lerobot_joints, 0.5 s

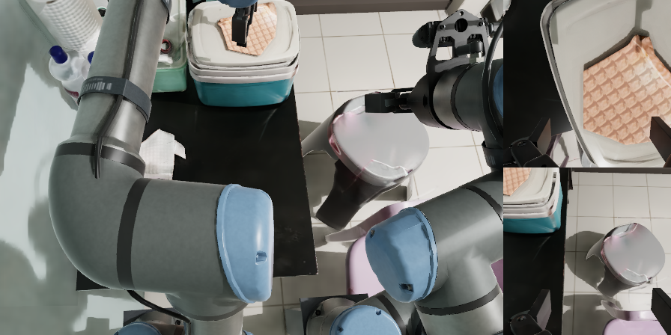R joints -71 -53 -112 -77 81 14, 370 -260 416, 48 0 -88, 3 -100 2, 88. L joints -99 -113 -69 -88 90 -82, 631 -31 278, 0 0 -100, 95 -30 0, 88. Camera 78 14 972, 32 -5 -94, -7 -100 3
{"right_j1.pos": -71.3, "right_j2.pos": -53.1, "right_j3.pos": -112.4, "right_j4.pos": -77.2, "right_j5.pos": 81.4, "right_j6.pos": 14.0, "right_grip.pos": 100, "left_j1.pos": -98.9, "left_j2.pos": -113.3, "left_j3.pos": -68.6, "left_j4.pos": -88.3, "left_j5.pos": 90.2, "left_j6.pos": -82.5, "left_grip.pos": 100}

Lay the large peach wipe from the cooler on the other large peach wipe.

{"right_j1.pos": -71.3, "right_j2.pos": -53.1, "right_j3.pos": -112.4, "right_j4.pos": -77.2, "right_j5.pos": 81.4, "right_j6.pos": 14.0, "right_grip.pos": 100, "left_j1.pos": -99.1, "left_j2.pos": -112.7, "left_j3.pos": -72.0, "left_j4.pos": -85.6, "left_j5.pos": 90.2, "left_j6.pos": -82.4, "left_grip.pos": 64}
